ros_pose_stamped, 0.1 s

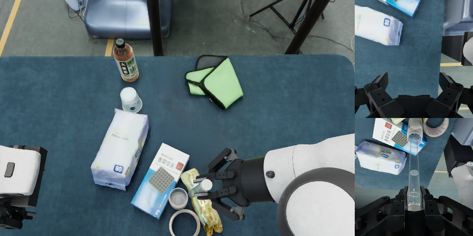R 323 -96 330, 2 71 -71, -100 -2 -4, 19. L 328 251 317, -3 0 -100, -100 3 3, 85. Camera 249 -46 875, 39 0 -92, -3 -100 -1
right_pose: {position: {x: 0.3226, y: -0.0962, z: 0.3302}, orientation: {x: -0.665, y: 0.641, z: 0.259, w: 0.283}}
right_gripper: {position: 0.0194}
left_pose: {position: {x: 0.3285, y: 0.2507, z: 0.3170}, orientation: {x: 0.698, y: -0.716, z: -0.010, w: 0.011}}
left_gripper: {position: 0.0850}

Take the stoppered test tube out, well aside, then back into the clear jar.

right_pose: {position: {x: 0.3274, y: -0.0613, z: 0.3097}, orientation: {x: -0.657, y: 0.646, z: 0.259, w: 0.289}}
right_gripper: {position: 0.0000}
